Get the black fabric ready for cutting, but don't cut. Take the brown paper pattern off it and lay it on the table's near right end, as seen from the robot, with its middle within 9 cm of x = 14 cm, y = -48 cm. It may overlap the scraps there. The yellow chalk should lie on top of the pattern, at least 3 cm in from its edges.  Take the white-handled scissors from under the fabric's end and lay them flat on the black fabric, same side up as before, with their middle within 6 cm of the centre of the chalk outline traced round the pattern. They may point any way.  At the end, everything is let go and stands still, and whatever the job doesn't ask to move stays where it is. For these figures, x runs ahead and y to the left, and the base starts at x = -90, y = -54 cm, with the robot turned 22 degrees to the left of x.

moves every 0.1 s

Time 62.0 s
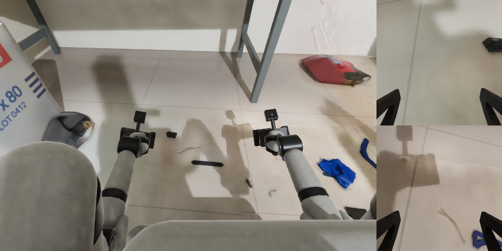C546 R588653387512564576598481501089e577602269 L449655385489566575598521497089e457602268

R500493500e500493500 L500493500e500493500
R502489497e501486499 L499487499e500486499
R502483497e501480499 L499481499e500480499
R501480498e500478499 L499479499e500479499
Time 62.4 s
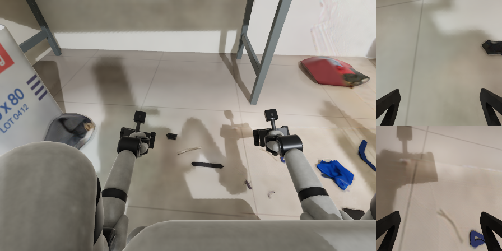C546 R588653387512564576598481501089e577602269 L449655385489566575598521497089e457602268

R501480499e500478499 L499480499e500478499
R501480499e501478499 L500479499e500479499
R501479499e501478499 L500480499e500478499
R501479498e501478499 L499479499e500478499
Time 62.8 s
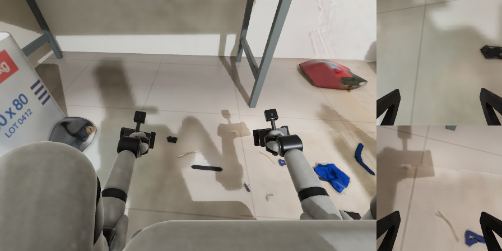C546 R588653387512564576598481501089e577602269 L449655385489566575598521497089e457602268

R501480498e500478499 L499479499e500478499
R501480498e500478499 L499479499e500478499
R501480498e500479499 L500480499e500479499
R502480498e501478499 L500479499e500479499
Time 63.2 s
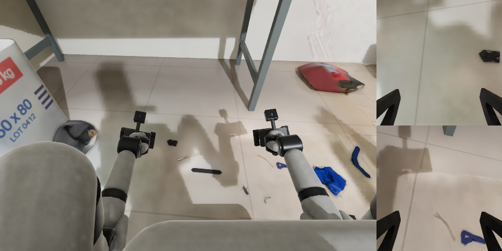C546 R588653387512564576598481501089e577602269 L449655385489566574598521497089e457602268

R501480499e501478499 L500479499e500478499
R501480499e500478499 L500479499e500478499
R501479499e500478499 L499479499e500478499
R501480498e501478499 L499479499e500478499
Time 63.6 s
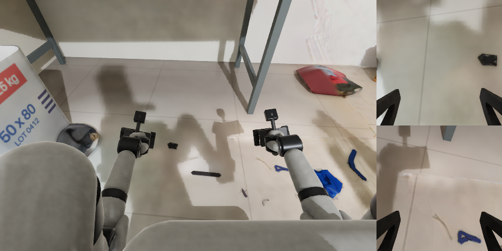C546 R588653387512564576598481501089e577602269 L449655385489566574598521497089e457602268

R502480498e501478499 L500479499e500478499
R502480498e501478499 L500479499e500478500
R501480498e500479499 L499479499e500478499
R501480498e500479499 L499479499e500478499
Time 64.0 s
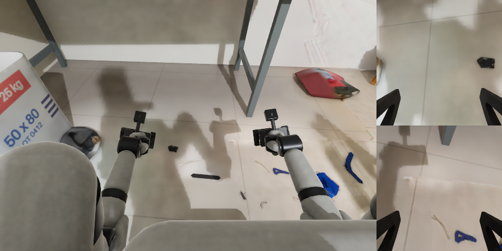C546 R588653387512564576598481501089e577602269 L449655385489566574598521497089e457602268

R501480498e501478499 L500479499e500478499
R502480499e501478499 L500479499e500478500
R501480499e501478499 L499479499e500478500
R501480498e500479499 L499479499e500479500
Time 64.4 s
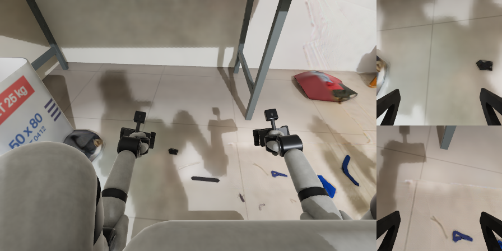C546 R588653387512564576598481501089e577602269 L449655385489566574598521497089e457602268

R501480498e500479499 L500479499e500478500
R501480498e501478499 L500478500e500478500
R502480498e501478499 L499478500e500478500
R502480498e501478499 L500479499e500479499
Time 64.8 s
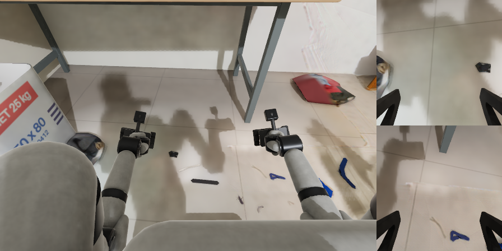C546 R588653387512564576598481501089e577602269 L449655385489566574598521497089e457602268

R501480498e500478499 L500479499e500478499
R501480499e500478499 L500478499e500478499
R501480499e500478500 L499479499e500478499
R501480498e501478499 L499479500e500478500
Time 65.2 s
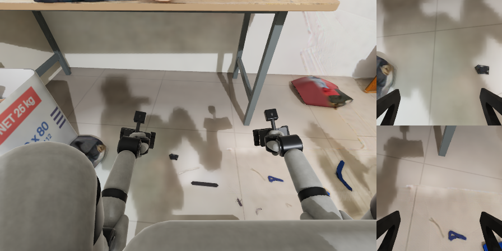C546 R588653387512564576598481501089e577602269 L449655385489566574598521497089e457602268

R502480498e501478499 L500478500e500478500
R502480498e501479499 L500479499e500479499
R501480499e500479499 L499479499e500479499
R501480498e500478499 L500479499e500478499
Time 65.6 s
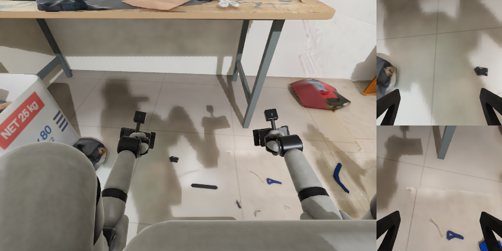C546 R588653387512564576598481501089e577602269 L449655385489566574598521497089e457602268

R501480498e501478499 L500479499e500478499
R502480498e501478499 L499478499e500478499
R501480498e501478499 L499478499e500478499
R501480498e500478499 L500478500e500478500
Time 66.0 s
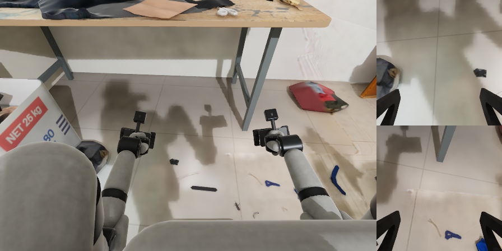C546 R588653387512564576598481501089e577602269 L449655385489566574598521497089e457602268

R501480499e500478499 L500478500e500478500
R501480499e500478499 L500478500e500479500
R501480498e501478499 L500479499e500479499
R501480498e501478499 L500479499e500478499
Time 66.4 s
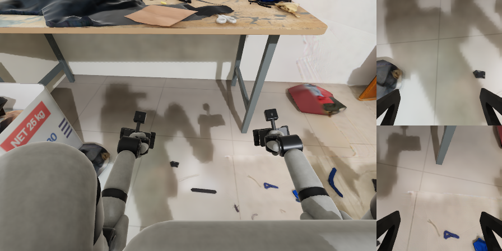C546 R588653387512564576598481501089e577602269 L449655385489566574598521497089e457602268

R502480498e501478499 L500478499e500478499
R502480498e500478499 L499478499e500478500
R501480499e500479499 L499478500e500478500
R501480499e501478499 L500478500e500478500
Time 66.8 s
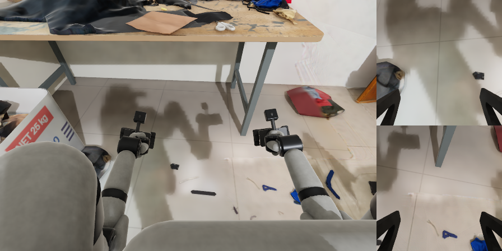C546 R588653387512564576598481501089e577602269 L449655385489566574598521497089e457602268

R501480498e501478499 L500479499e500479499
R501480498e501478499 L500478499e500478499
R502480498e500478499 L500478500e500478500
R501480499e500479499 L499478500e500478500
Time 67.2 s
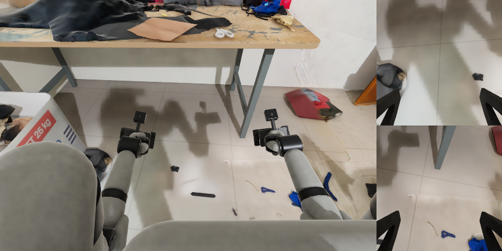C546 R588653387512564576598481501089e577602269 L449655385489566574598521497089e457602268

R501480499e500479499 L499479499e500479499
R501479499e501478499 L500479499e500479499
R502480498e501478499 L500478499e500478500
R502480498e501478499 L500478500e500478500
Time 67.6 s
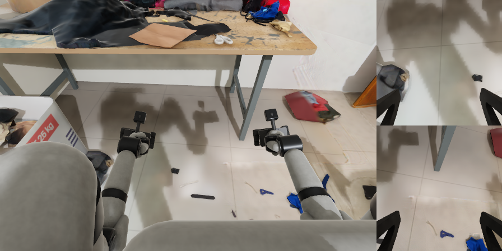C546 R588653387512564576598481501089e577602269 L449655385489566574598521497089e457602268

R501480498e501478499 L500478500e500478500
R501486498e500484499 L500484500e500484500
R501493498e500491499 L499492499e500491499
R501499498e500496499 L499497499e500497499
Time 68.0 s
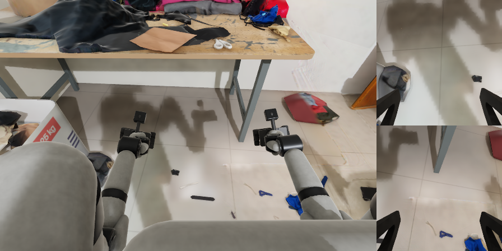C546 R588653387512564576598481501089e577602269 L449655385489566574598521497089e457602268

Re500498500 Le500498499
R501501498e500498500 Le500498500
R501501498e500498499 Le500498500
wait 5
R500492500e500492500 L500492500e500492500
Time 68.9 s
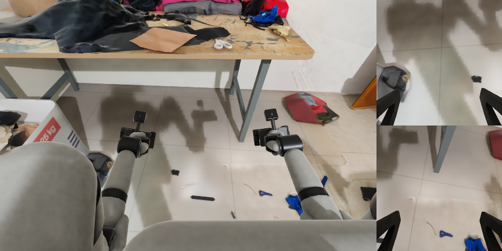C546 R588653387512564576598481501089e577601269 L449655385489566575598520497089e457602268

R500485500e500485500 L500485500e500485500
R500479500e500480500 L500480500e500480500
R500478500e500478500 L500478500e500478500
R500478500e500478500 L500478500e500478500
